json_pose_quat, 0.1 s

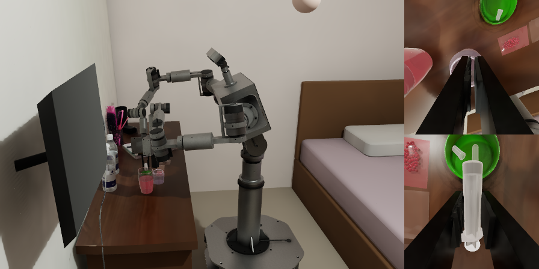R 589 -92 20, -2 30 -95, 100 4 0, 17. L 536 41 90, 0 0 -100, -51 -86 0, 4. Base. Camera 497 1689 848, -11 -93 -34, -99 12 0
{"right": {"position": [0.589, -0.092, 0.020], "rotation": [0.112, -0.684, -0.713, -0.105], "gripper": 0.017}, "left": {"position": [0.536, 0.041, 0.090], "rotation": [0.001, 0.965, -0.262, -0.001], "gripper": 0.004}, "base": [0.000, 0.000, 0.000]}

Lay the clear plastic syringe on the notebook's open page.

{"right": {"position": [0.589, -0.093, 0.028], "rotation": [0.111, -0.683, -0.715, -0.103], "gripper": 0.005}, "left": {"gripper": 0.003}, "base": [0.000, 0.000, 0.001]}
